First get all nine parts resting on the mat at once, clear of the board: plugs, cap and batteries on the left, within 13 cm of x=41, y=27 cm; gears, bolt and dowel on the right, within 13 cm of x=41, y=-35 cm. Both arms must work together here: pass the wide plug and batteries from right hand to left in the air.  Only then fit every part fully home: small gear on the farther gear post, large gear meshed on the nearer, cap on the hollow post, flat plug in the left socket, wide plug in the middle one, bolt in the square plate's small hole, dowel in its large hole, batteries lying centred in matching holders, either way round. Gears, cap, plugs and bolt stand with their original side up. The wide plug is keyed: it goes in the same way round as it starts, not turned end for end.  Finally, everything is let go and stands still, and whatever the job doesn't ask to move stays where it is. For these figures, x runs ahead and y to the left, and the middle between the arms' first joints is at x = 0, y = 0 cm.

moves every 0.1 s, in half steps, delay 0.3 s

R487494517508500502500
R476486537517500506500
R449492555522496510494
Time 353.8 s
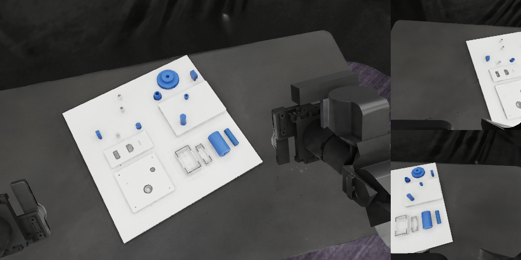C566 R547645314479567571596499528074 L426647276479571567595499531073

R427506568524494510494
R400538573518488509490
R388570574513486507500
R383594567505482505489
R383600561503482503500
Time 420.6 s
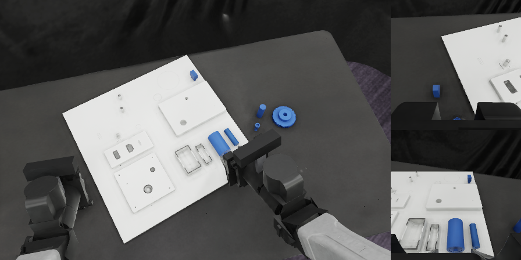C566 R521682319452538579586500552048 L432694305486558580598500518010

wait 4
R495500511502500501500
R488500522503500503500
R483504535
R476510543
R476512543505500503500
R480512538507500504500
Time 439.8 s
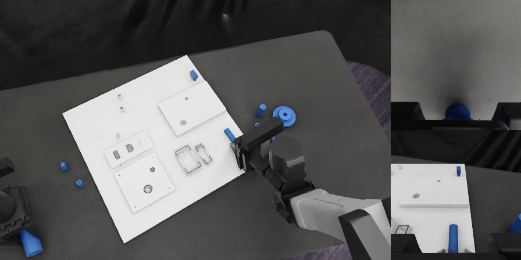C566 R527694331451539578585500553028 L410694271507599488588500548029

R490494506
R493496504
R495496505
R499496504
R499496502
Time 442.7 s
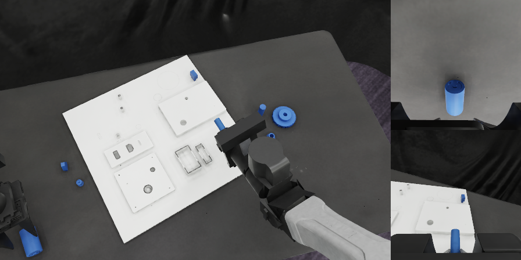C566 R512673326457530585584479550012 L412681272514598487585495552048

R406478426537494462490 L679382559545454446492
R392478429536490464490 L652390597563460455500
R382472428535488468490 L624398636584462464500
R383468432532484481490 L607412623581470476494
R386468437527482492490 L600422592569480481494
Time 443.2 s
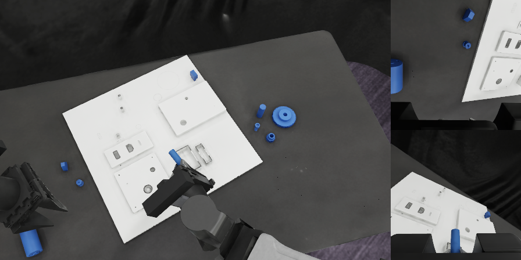C566 R487671305452525584568449554012 L439665282539591516564460566040

R425500462515486498490 L570472547543492493500
R457528481504490499490 L539520518522500504500
R486530498 L522544493503504505500
R495520503 L522548479491506504500
R497506505 L514530485495504505500
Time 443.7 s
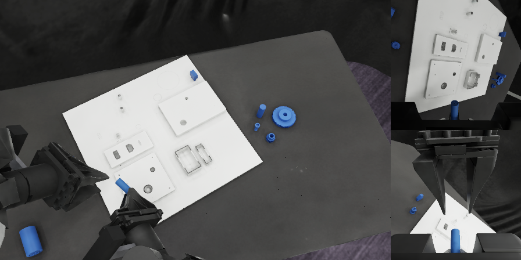C566 R466670291442520579555438556012 L458660295545577546554436555034

R498500506 L511520490
R498502506 L504516493
R498502506 L499514496
R499504504 L497512497
R499508502 L499512496
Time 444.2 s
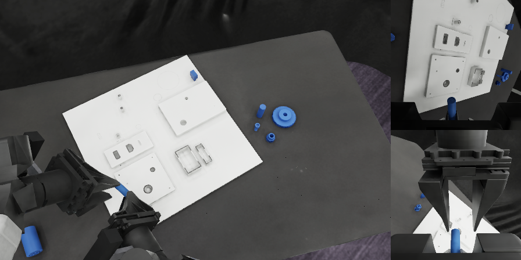C566 R466671291442521579555438556012 L460664293546578543555437556034

R500510500 L499510496
R502510501 L499504498
R504508499
R504506499 L499494502
R504506501 L500494500
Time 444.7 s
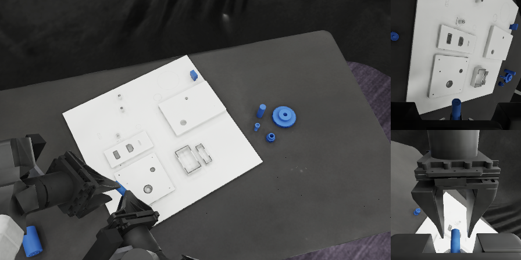C566 R465671292442518579556439556012 L460666292544579542555439557034

L500494500
L500494500
L501494498
L501494498
L500494500
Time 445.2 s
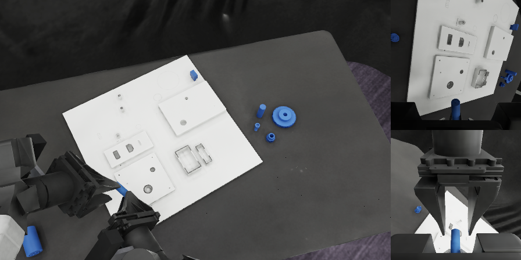C566 R465672292442519579555438556012 L460666292544579543556439556034

L502494499
L504500509504496499500
L505508520506494500500
L505508520506494500500
L508514519504494499500
L506516516
L507520512
L506516510
L506518508495496497500
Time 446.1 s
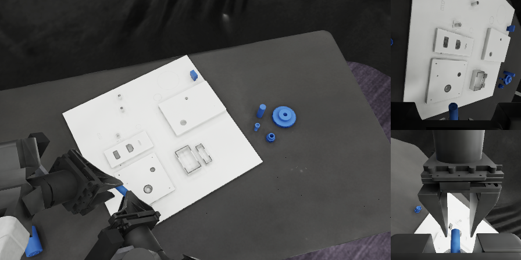C566 R465672292442519579555438556012 L461668294543578546556437554034

L507520504493498496500
L508524500490498497500
L508526500490498497500
L506526502490498497500
L502524501491496496500
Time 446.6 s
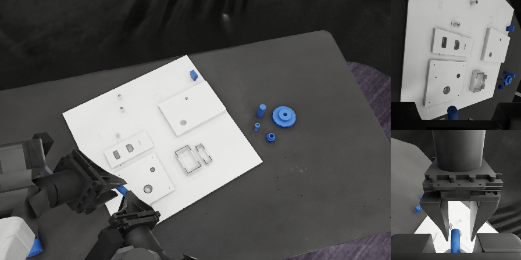C566 R465672292442519579555438556012 L463668295543577546557437553034

L499524502491496496500
L499524502491496496500
L499524502490496497500
L499524502490496497500
L500522500492496498500
L500512500
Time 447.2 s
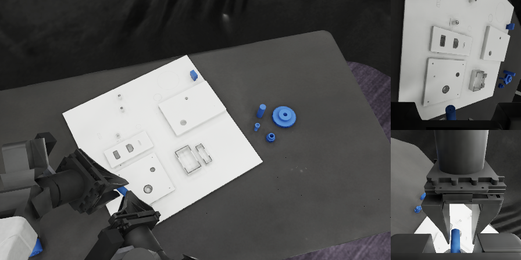C566 R465672292442519579555438556012 L463669295544578546556437553034

L498504499
hold
hold
L499500502500500500473
L499500502500500500473
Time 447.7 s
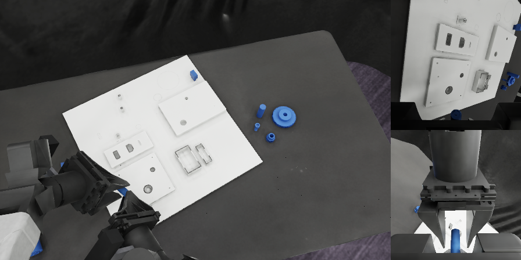C566 R465672292442519579555438556012 L463672295544579543555438556034

L499500502500500500485
hold
hold
hold
hold
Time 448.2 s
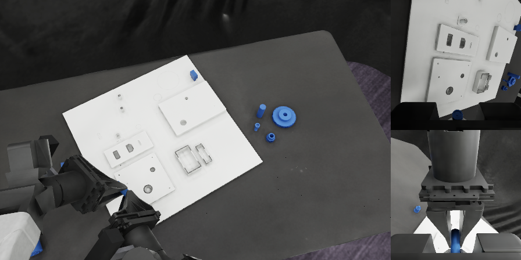C566 R465672292442519579555438556012 L463672295544579543555439557012

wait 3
R501500498500500500521
R500500500500500500521
R500500500500500500519
L500494500
L499494502
L500494500
L500494500
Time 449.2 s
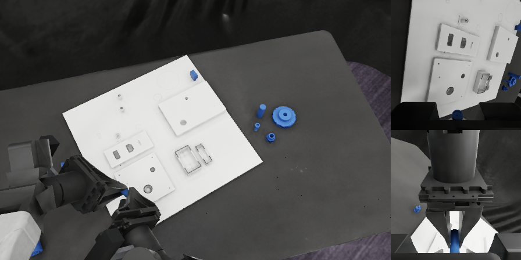C566 R465672292442519579555438556033 L463672295544579543555439557012

L500494500
L500494500
L500494500
R515494491499506502500 L500494500
R529490485499510502500 L502494501
R534482457497504505500 L502494501
R531466428493494511500 L500494500
R521462458482486522500 L500496500
R513470505472482530500 L500496500
R518490573466488528500 L488504497503512511490
R530510613463494523500 L477512494505524522490
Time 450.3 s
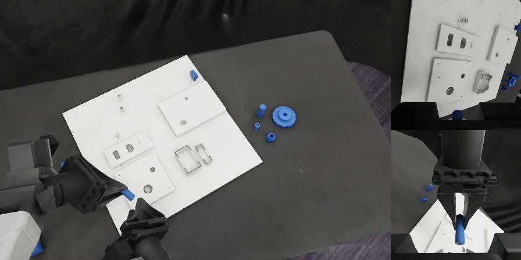C566 R471671284438522575553441561033 L463672295544579543555439557012

R536518625463498521500 L458524485497536536490
R530512623465498524500 L443544473486544546490
R521506625467500524500 L436560413449552547490
R515504632469500525500 L435564353414558546490
R521508636469502523500 L428558357411556549490
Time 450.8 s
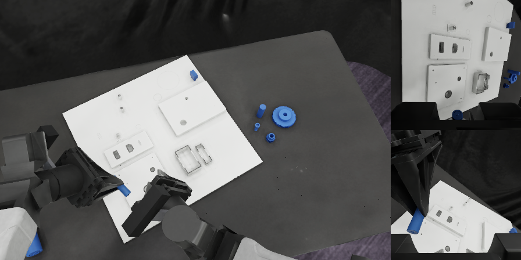C566 R482674307440529574563460567033 L460669298540581544569442544012

R524514637467504522500 L421546382423556550490
R529516636465506522500 L418536417437556550490
R529518636465506522500 L416530443448556549490
R533520637466508520500 L430534474462550544490
R537524638466510518500 L441542497473544540490
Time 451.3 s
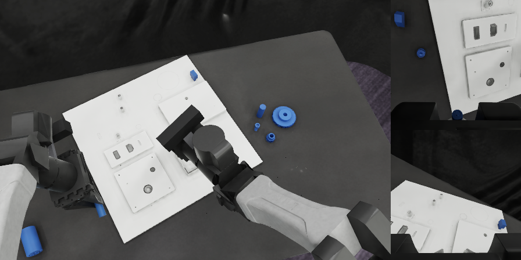C566 R492676342443535575574483565033 L446676287519598502594482530012

R540528626470510513500 L468560496479528526490
R543530612475512508500 L488576491480516513490
R530542568481510503500 L500574484483506504490
R516550533488506499500 L504576485485502500490
R502542507490502497500 L504562486487502501490
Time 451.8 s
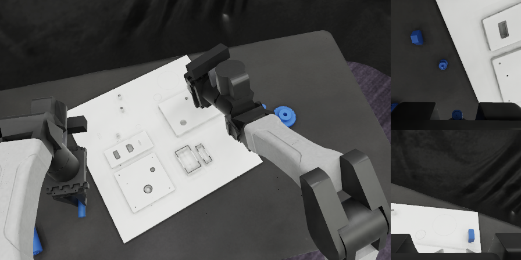C566 R502678370448539576582497558033 L440682289502600492599499514012

R490528499494500498500 L503546490491502502490
R489512501 L503536490492502500490
R489504503 L503534488489502501490
R489504503 L502532484489502501490
R489502503 L502532484489502501490
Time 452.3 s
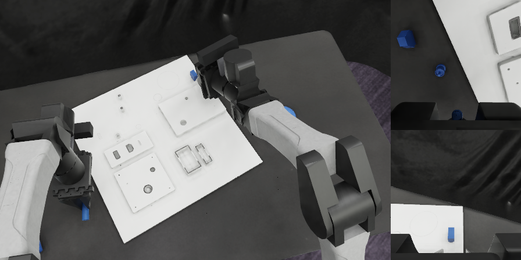C566 R506684374451544575583499555033 L440687289502600491599499513012

R489502503 L502528484489502501490
R491502504 L501520490494500500490
R495498505 L499508498
R499496504
R503496503 L495496503
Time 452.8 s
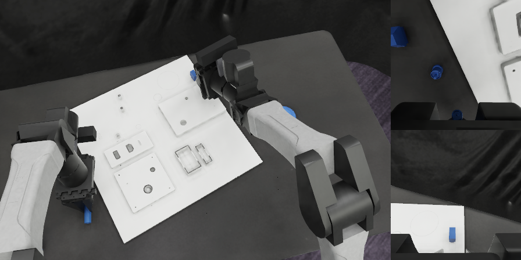C566 R505685374450544575583499556033 L441691287503599486599499513012

R504498501 L498496501
L498496501
L498496501
L498496499
L500496500
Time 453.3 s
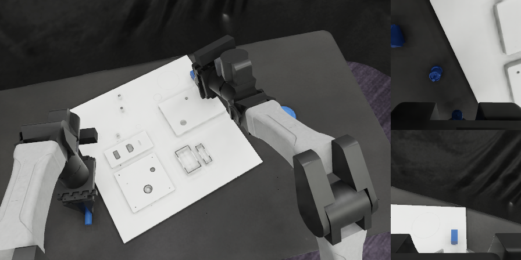C566 R504685374450544575583500556033 L440692287502599486599499513012

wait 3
R496504509 L498502501
R489508518 L496510501
R481514526 L496514501
R479520526 L498516499
R481526518 L500516500
R483526510 L500516500
R484524506 L500514500
R486518505500500500500 L499512502
R489518503 L500510500
